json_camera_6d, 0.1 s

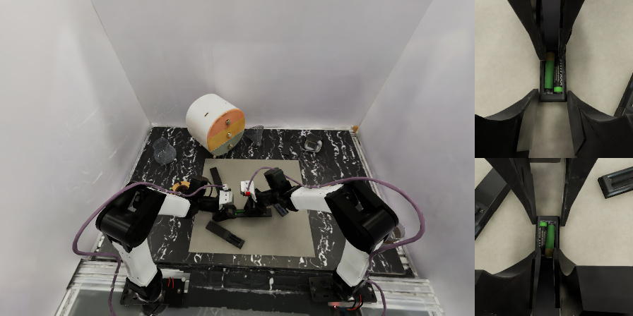R 33 206 828, -85 34 41, -2 -78 62, 16. L -16 221 842, 92 23 31, 1 79 -62, 34. Camera 817, -3 -62 -78
{"right": {"position": [0.033, 0.206, 0.828], "rotation": [-0.532, -0.521, -0.668, -0.017, -0.782, 0.623], "gripper": 0.016}, "left": {"position": [-0.016, 0.221, 0.842], "rotation": [0.389, -0.573, -0.721, 0.012, 0.786, -0.618], "gripper": 0.034}}

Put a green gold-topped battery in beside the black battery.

{"right": {"position": [0.034, 0.204, 0.829], "rotation": [-0.539, -0.518, -0.664, -0.012, -0.784, 0.621], "gripper": 0.025}, "left": {"position": [-0.016, 0.221, 0.842], "rotation": [0.388, -0.574, -0.721, 0.014, 0.786, -0.618], "gripper": 0.018}}
